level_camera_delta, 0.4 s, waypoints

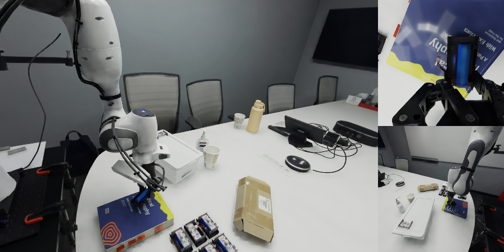R -124 575 540, 1 100 0, -89 1 46, 43. Camera 664, 4 45 89, 100 -8 0

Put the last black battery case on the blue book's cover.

R510518498500499501459
